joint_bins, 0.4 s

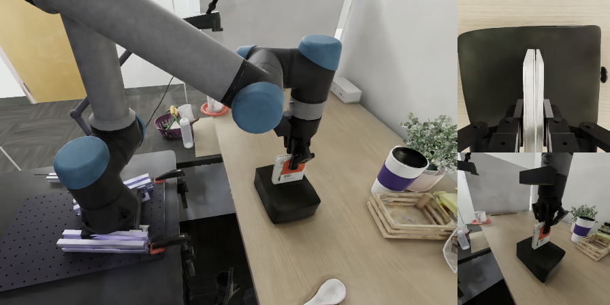R joints -202 -83 112 -119 -90 -202, 512 -60 154, 0 0 -100, 0 100 0, 13. Camera 253 -451 577, 16 73 -67, 98 -22 0

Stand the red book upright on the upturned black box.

128 129 129 126 128 128 0
